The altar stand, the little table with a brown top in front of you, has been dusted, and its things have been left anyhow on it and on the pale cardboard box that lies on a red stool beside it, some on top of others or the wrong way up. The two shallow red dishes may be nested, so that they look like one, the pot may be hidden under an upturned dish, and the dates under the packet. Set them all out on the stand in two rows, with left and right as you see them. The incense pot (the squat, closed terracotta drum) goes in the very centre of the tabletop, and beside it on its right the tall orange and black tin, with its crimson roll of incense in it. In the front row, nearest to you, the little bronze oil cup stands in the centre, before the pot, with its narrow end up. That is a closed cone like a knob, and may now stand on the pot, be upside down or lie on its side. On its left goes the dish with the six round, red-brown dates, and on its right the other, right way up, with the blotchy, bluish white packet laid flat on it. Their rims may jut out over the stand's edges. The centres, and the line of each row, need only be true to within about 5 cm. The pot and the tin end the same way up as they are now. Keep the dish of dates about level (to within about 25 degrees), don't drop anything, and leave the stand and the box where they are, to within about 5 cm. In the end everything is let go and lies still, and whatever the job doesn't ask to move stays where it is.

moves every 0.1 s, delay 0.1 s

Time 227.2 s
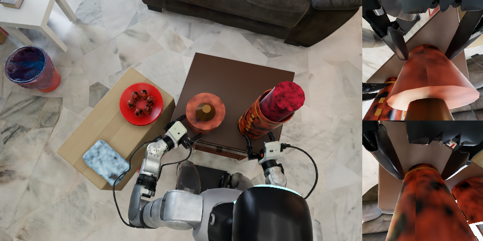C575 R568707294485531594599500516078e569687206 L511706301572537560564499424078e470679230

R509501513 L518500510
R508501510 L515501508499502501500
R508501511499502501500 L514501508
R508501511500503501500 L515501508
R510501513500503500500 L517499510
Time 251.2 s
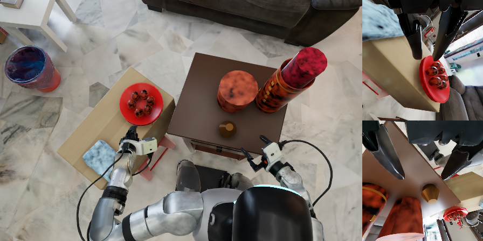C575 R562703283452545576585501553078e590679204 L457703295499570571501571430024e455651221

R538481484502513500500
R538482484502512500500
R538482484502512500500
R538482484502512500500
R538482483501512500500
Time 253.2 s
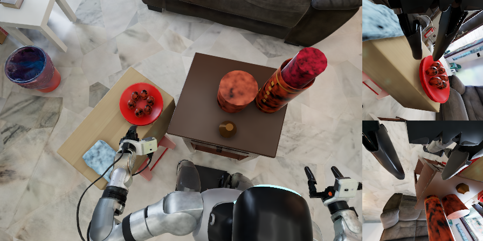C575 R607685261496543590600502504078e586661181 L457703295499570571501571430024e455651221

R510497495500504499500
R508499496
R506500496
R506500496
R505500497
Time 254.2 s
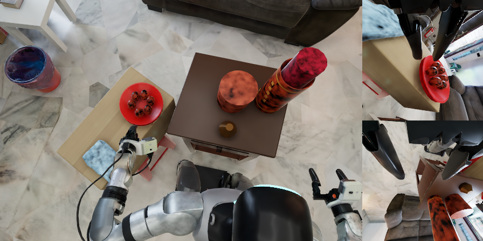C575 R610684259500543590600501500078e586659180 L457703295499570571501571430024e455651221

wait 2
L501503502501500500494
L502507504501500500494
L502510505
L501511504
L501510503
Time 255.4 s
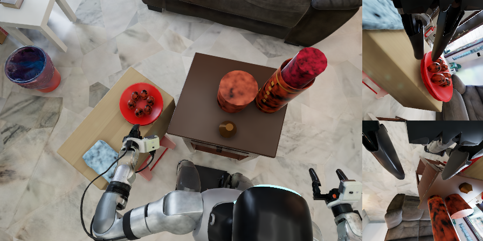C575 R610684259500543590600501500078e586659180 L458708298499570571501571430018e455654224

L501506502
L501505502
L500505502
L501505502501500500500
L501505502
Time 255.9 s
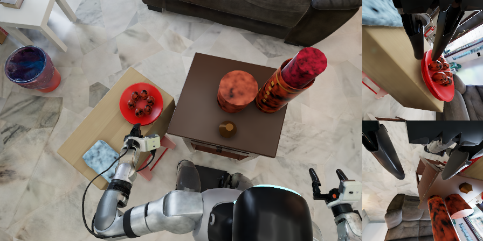C575 R610684259500543590600501500078e586659180 L459709299499570571501571430018e455656226

L501505502
L501505502
L501505502
L501505502
L502504502
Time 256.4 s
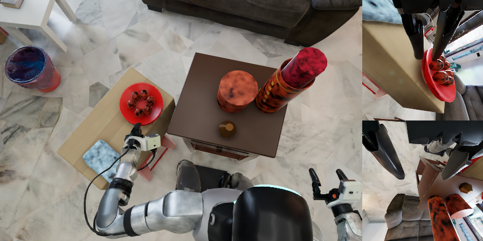C575 R610684259500543590600501500078e586659180 L459711300499570572501572430018e455657227

L502504501
L501503501
hold
hold
hold
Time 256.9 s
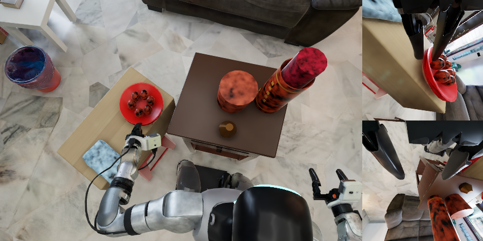C575 R610684259500543590600501500078e586659180 L459712300499570572501572430018e456658227

hold
L501500502501500500493
L500501503501500500493
L500502504
L500502503
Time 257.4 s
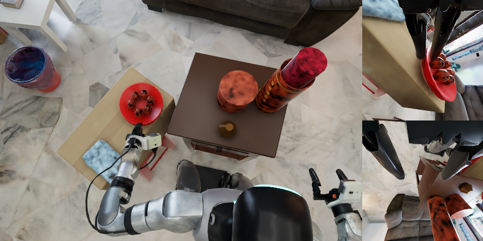C575 R610684259500543590600501500078e586659180 L459712301499569572501572431012e456659228

L500502502
L500502502
L500502503
L501502503
L501503503
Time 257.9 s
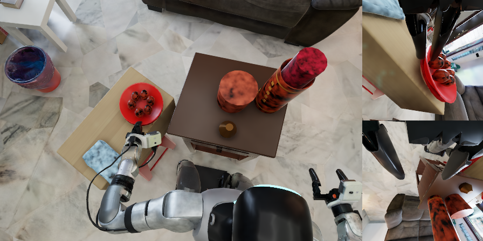C575 R610684259500543590600501500078e586659180 L459713303499569573501573431012e456660229

L501502502
L501503502
L500503502
L500503503
L500503501
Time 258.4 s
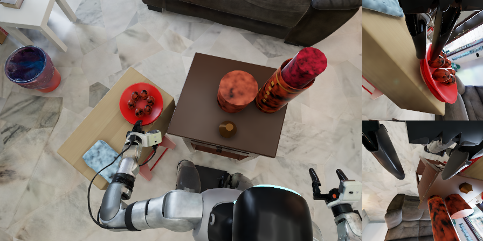C575 R610684259500543590600501500078e586659180 L459714304499569573501573431012e456661230

L501502502
L501501503
L501500504
L501501503
L501501503
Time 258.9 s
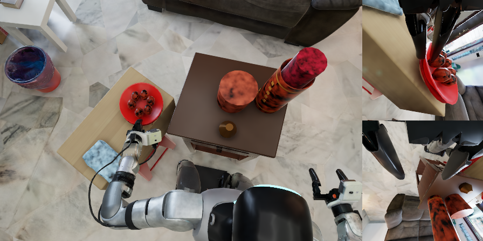C575 R610684259500543590600501500078e586659180 L459714305499569572501572431012e457662231

L501502502
L501502502
L501502502
L501502502
L500502502
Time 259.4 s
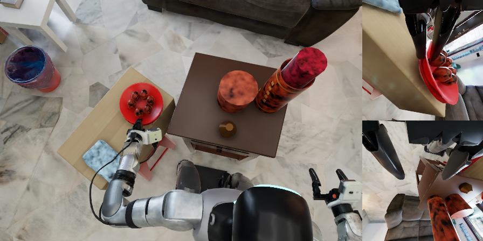C575 R610684259500543590600501500078e586659180 L459715306499569572501572431012e457662232

L500502503
L501502503
L501501502
hold
hold
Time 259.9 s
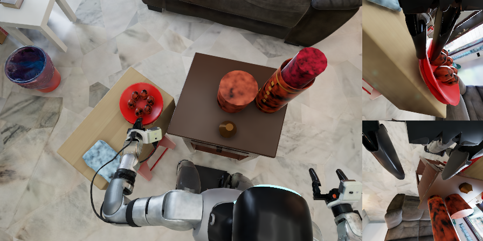C575 R610684259500543590600501500078e586659180 L459716307499569572501572431012e457663233

hold
L501500501
L501501501
L501501500500500500488
L500501500500500500488
L500500500500500500494
L500500500500500500494
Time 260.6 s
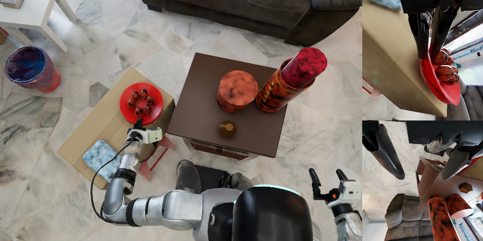C575 R610684259500543590600501500078e586659180 L459716307499569572501572431006e457663233

L500500500500500500494
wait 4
L500490499
L500480498
L500470499
L500466503
L501475504
L501485504
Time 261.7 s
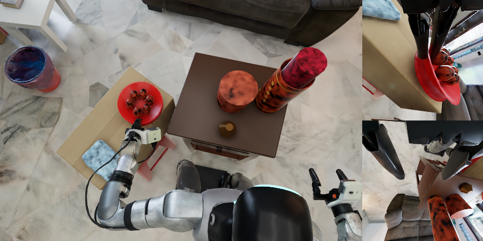C575 R610684259500543590600501500078e586659180 L459708305499570571500571430006e455658231

L500493503
L499496502
L499497502
L499497502
L499498502
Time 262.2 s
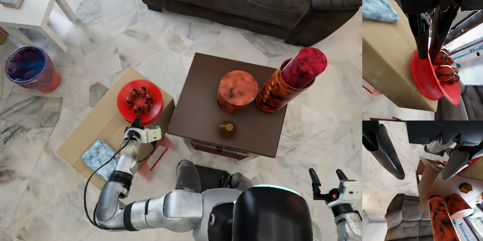C575 R610684259500543590600501500078e586659180 L459707306499570572501572430006e455657231

L500498501
hold
hold
hold
hold
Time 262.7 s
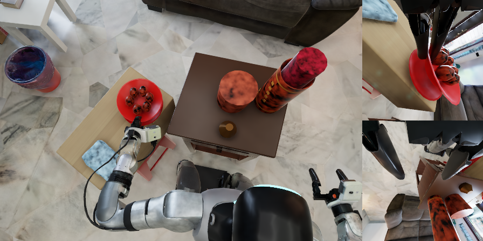C575 R610684259500543590600501500078e586659180 L459706306499569572501572431006e455657231

L505500497500503500494
L511499495500507500494
L515498493500510500494
L517497494501511500494
L517497494501511500494
L516497494501510500494
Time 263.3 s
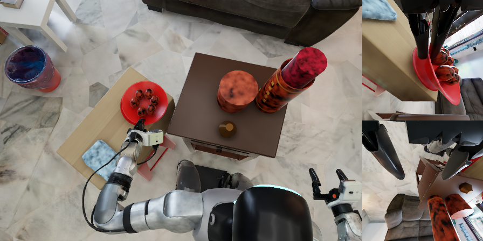C575 R610684259500543590600501500078e586659180 L464706303508570571493572431006e454655229

L517497494501510500494
L517497493501510500494
L518498493500511500494
L517498492500511500494
L512499495500508500494
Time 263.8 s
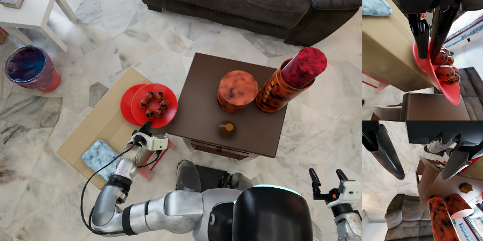C575 R610684259500543590600501500078e586659180 L471705301518570570483572432006e454653228

L512500494501508500494
L514500494501509500494
L517501491500510500494
L518502491499511500494
L513503493499508499494
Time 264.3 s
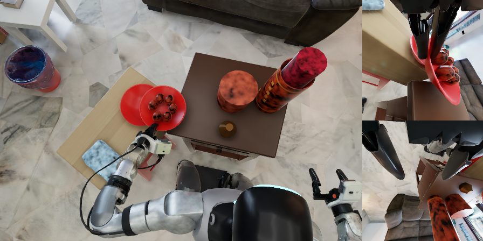C575 R610684259500543590600501500078e586659180 L477704299526569568474572436006e454652228

L513504492499508499494
L513504492500508499494
L514505491500509500494
L515505491499509500494
L514505491499508500494
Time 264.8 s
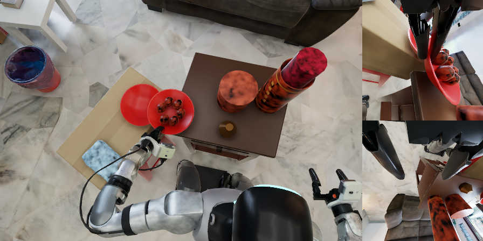C575 R610684259500543590600501500078e586659180 L481705296533569564468573439006e454652229

L510503494499505499494
L509504494499505499494
L509504494499505499494
L510505493499506500494
L508505494499505500494
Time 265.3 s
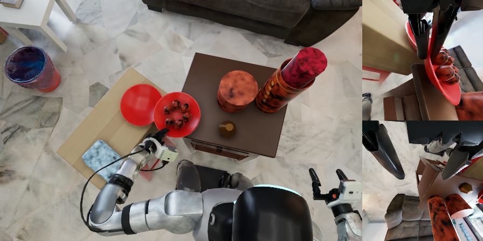C575 R610684259500543590600501500078e586659180 L485706295539569561462572442006e454652229

L508504494499505500494
L508504494499504499494
L508504494499504499494
L508504495499504499494
L507504495499503499494
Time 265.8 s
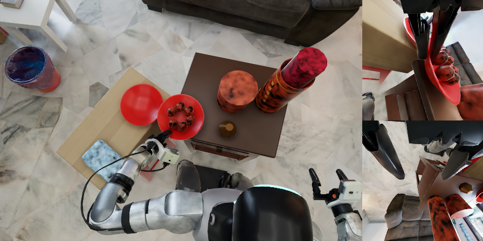C575 R610684259500543590600501500078e586659180 L488707293542569559459572445006e454652230

L506504495499503499494
L504503496
L505503496
L504503496499502500494
L505503496499503499494
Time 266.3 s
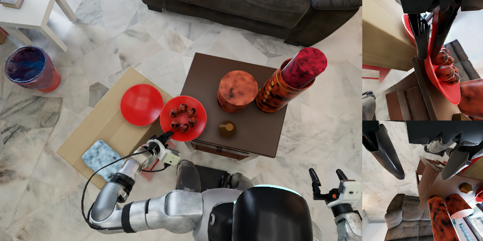C575 R610684259500543590600501500078e586659180 L489707293544569557457572446006e454652230

L506504495499503499494
L506504495499503499494
L505504495
L506503495499503499494
L506503495499503499494
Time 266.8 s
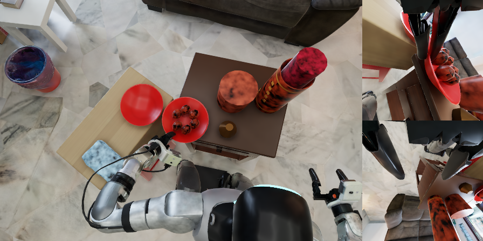C575 R610684259500543590600501500078e586659180 L491708292546569556455572447006e454653231

L506503495
L503503496
L502502497
L502502497
L502502497
L502502498
L502502498
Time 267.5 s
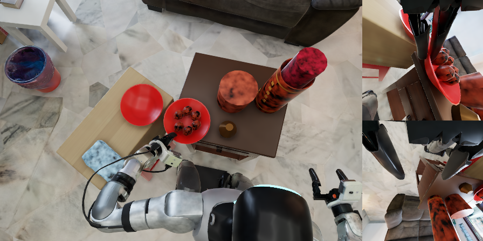C575 R610684259500543590600501500078e586659180 L492708291547569555454572448006e454653231

L501501499
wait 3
L500502500
L500503500
L500505500
L500505499
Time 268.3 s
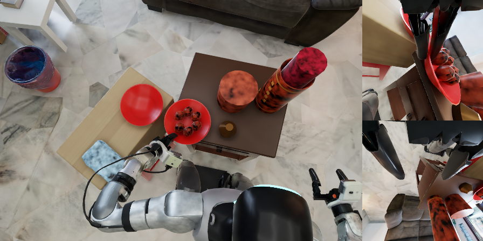C575 R610684259500543590600501500078e586659180 L492709291548569554455572448006e454654231

L500505500
L500504500
L500504500
L500505499
L500505499
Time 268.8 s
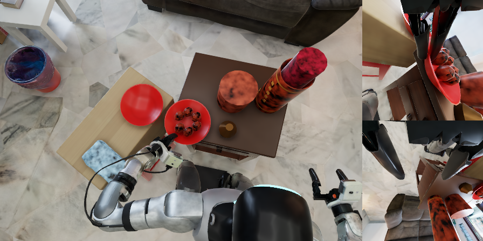C575 R610684259500543590600501500078e586659180 L493711291548568555455573448006e454655231

L499506499
L498507498
L498508498
L500500500500500500494
L500500500
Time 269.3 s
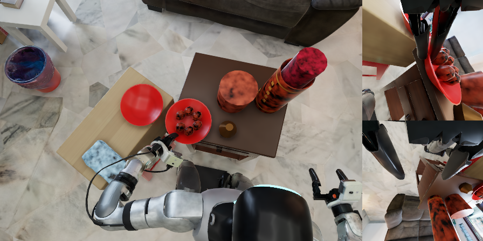C575 R610684259500543590600501500078e586659180 L494711292550567556456575450006e455656231

hold
hold
hold
L499501500500500500516
L499501500500500500516
L499501500500500501512
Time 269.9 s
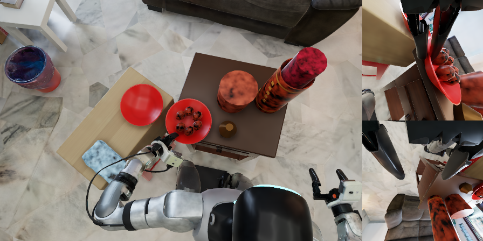C575 R610684259500543590600501500078e586659180 L493711292549567555456574449020e455656231

hold
hold
hold
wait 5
L495492494
L489485487
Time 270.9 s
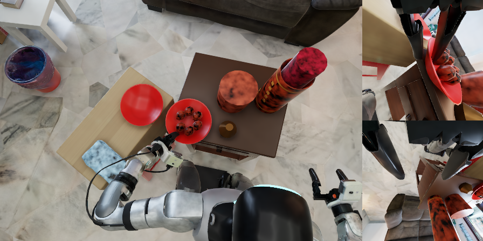C575 R610684259500543590600501500078e586659180 L493711291549568555455574449021e454655230

L485482491501498497500
L487483500503496495500
L487486504504494494500
L488491502502495496500
L487496504502493495500
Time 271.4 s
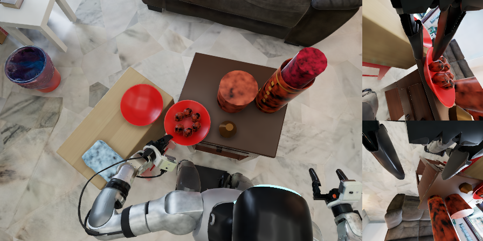C575 R610684259500543590600501500078e586659180 L487706288549565558460576448021e453650227

L485499506502492495500
L482501507501490494500
L484502505501491494500
L484502505501491496500
L483503504500492498500
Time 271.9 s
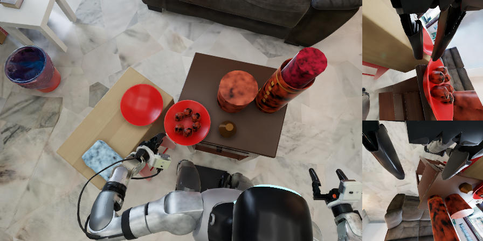C575 R610684259500543590600501500078e586659180 L481706290546560565472580447021e454650225

L482503505500492500500
L481502506501492500500
L481502506501492500500
L480502506501492500500
L485501504501494500500
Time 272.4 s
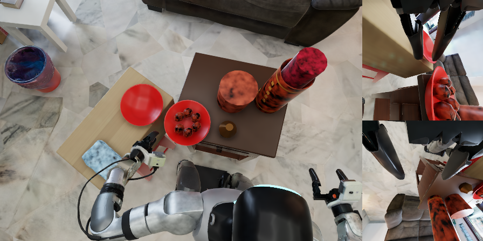C575 R610684259500543590600501500078e586659180 L474707292539559571478580445021e454652225

L486501504500495500500
L484501504500495501500
L481501505500494502500
L480501505500493503500
L481501506500493503500
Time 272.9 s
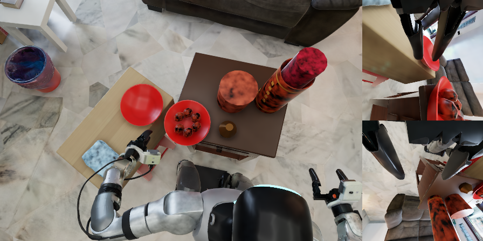C575 R610684259500543590600501500078e586659180 L469708293534560573481580444021e454652225

L481501506500493503500
L483501505500494502500
L485501503499495502500
L486500503498495501500
L487499503497495501500
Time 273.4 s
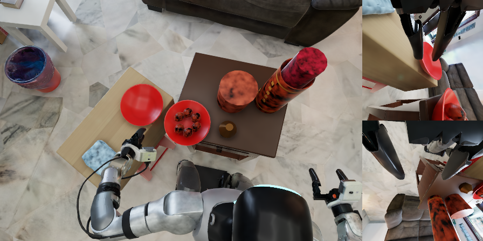C575 R610684259500543590600501500078e586659180 L462709295526561575482579441021e454653226

L487498504498496502500
L488498504498496502500
L488498504498496502500
L489497504498496502500
L489497503498496502500
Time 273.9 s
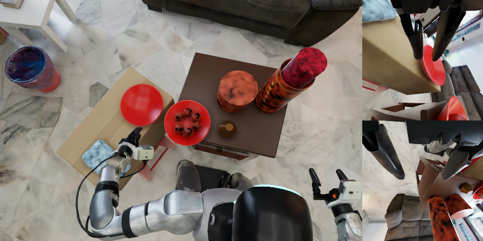C575 R610684259500543590600501500078e586659180 L459709296522565573483576437021e454652226

L490497503499497501500
L492498503499497501500
L491498502498497501500
L492498502498497501500
L493497503
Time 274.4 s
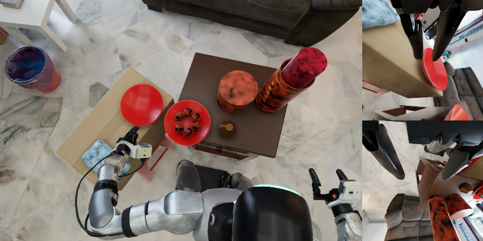C575 R610684259500543590600501500078e586659180 L457709296519567572484575435021e454652227

L492498502
L492497503499498501500
L492497503498497502500
L493497503498497501500
L493497503498497501500
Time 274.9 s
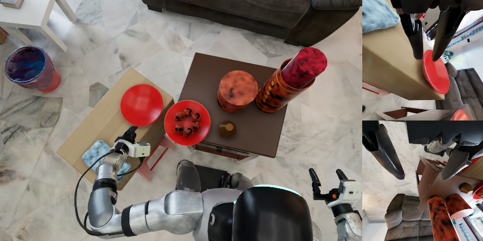C575 R610684259500543590600501500078e586659180 L455709297517569571485573433021e453651228

L492497502498498501500
L492496503498498501500
L493497503
L495497503
L496498502
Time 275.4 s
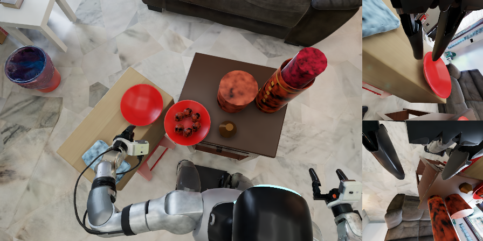C575 R610684259500543590600501500078e586659180 L453708297515571569486571431021e453650229

L497498501
L497498501
L497498501
L497498501
L498499500
hold
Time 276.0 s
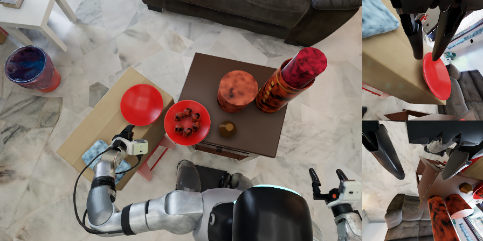C575 R610684259500543590600501500078e586659180 L453708297514571569486571431021e453650229

hold
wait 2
L501505503
L502510506
L502516505
L501519501
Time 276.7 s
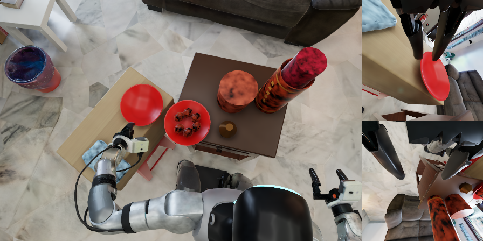C575 R610684259500543590600501500078e586659180 L453709300515570570487572432021e454652231

L501517501
L502515502
L502513503
L502512502
L501511502
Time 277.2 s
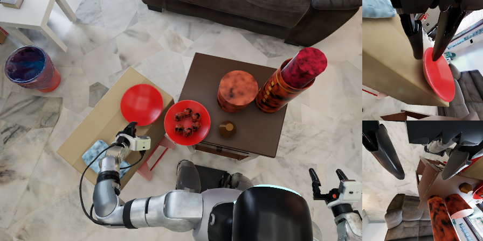C575 R610684259500543590600501500078e586659180 L454714302514570570487571431021e455657233

L502511502
L502510502
L502509501
L502507500
L502506501
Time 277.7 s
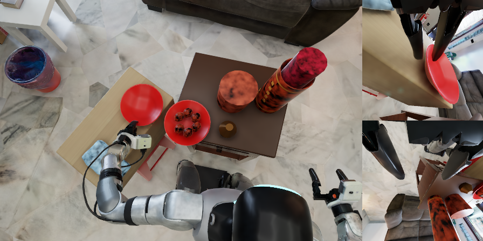C575 R610684259500543590600501500078e586659180 L454717304514570570487571431021e456659235

L503505502
L503505502
L503506502
L503506502
L503506502
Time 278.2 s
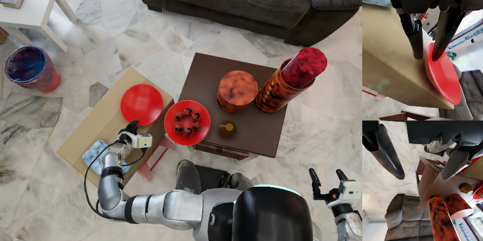C575 R610684259500543590600501500078e586659180 L454718305514570570487571431021e456661237

L502506501
L503506502
L503505502
L503505502
L503505502
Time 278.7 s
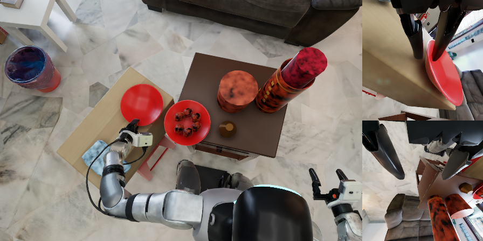C575 R610684259500543590600501500078e586659180 L455720306514571569487571431021e457662238

L503506502
L503505502
L503503500
L503502500
L503501500500501500479
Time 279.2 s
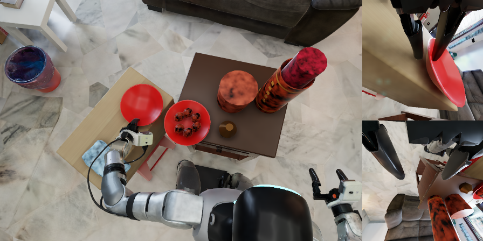C575 R610684259500543590600501500078e586659180 L455721307514571569487570430021e457663239

L503501501500501500479
L502501500500501500491
L502502499499500500494
L501502499500500500494
L501501499500500500494
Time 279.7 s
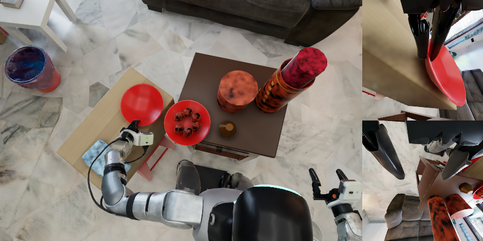C575 R610684259500543590600501500078e586659180 L456721307514571569486571431006e457663239

hold
hold
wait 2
L499487499
L499473499
L502451501501501500494
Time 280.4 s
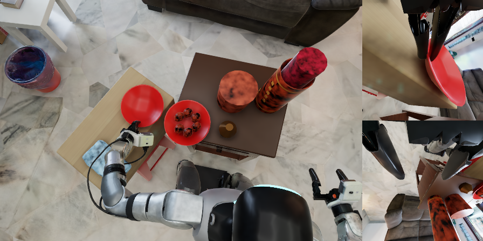C575 R610684259500543590600501500078e586659180 L455720304514573566485568428006e456659237

L506433507505502499494
L515433499507510497494
L523439492509517495494
L525455494510518495494
L523467500510516496494
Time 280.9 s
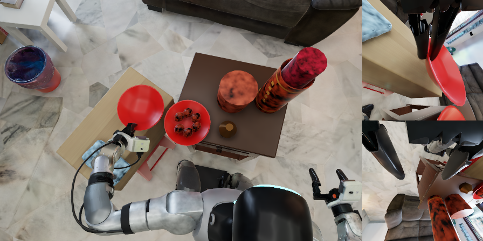C575 R610684259500543590600501500078e586659180 L457701298521573565478568430006e453646230

L519479501508513498494
L515487495505512499494
L511490497504508499494
L511491497504509498494
L513493497503510498494
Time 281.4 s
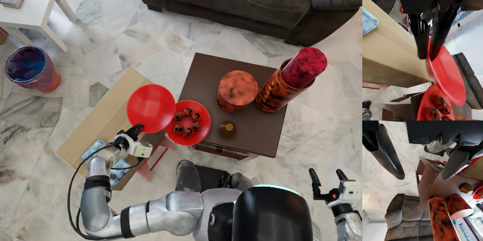C575 R610684259500543590600501500078e586659180 L465695296536568564467573440006e453644228

L515494495503512498494
L515494495503511499494
L516494495503512499494
L516494496503512499494
L517495496503513498494
